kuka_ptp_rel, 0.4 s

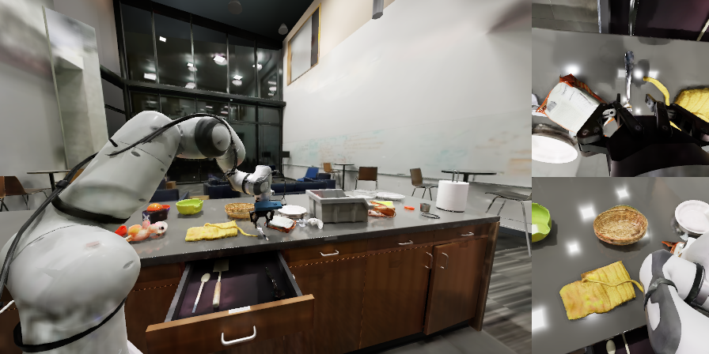R joints 0 35 2 -95 8 136 -45, 712 38 43, 10 11 -99, -66 75 1, 56. Camera -83 -387 436, 89 44 -13, 44 -90 -1

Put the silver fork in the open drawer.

PTP_REL {A1 -0.15, A2 1.10, A3 0.22, A4 0.32, A5 0.18, A6 0.79, A7 -0.80}
GRIP(55.6)
